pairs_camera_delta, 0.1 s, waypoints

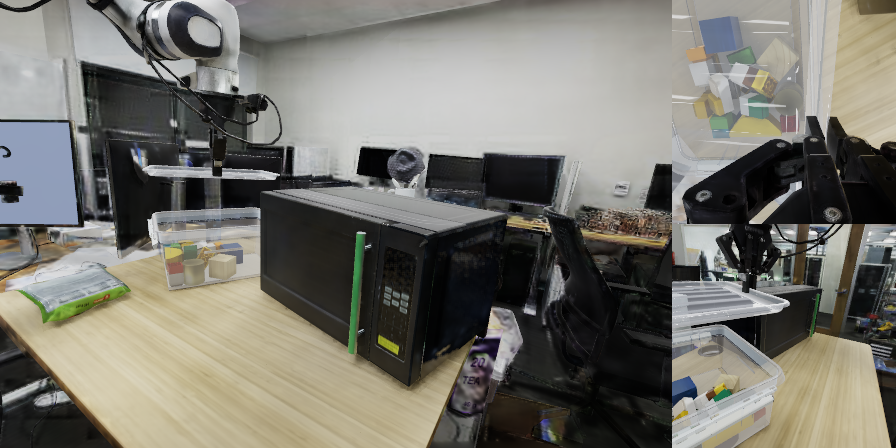R -279 -125 761, -11 95 28, 42 30 -86, 10. Camera 363, 6 -97 -23

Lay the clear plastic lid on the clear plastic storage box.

position x=-5 y=+43 z=+18 rotation rx=+2.2 ry=-4.3 rz=-1.4 grip=-10
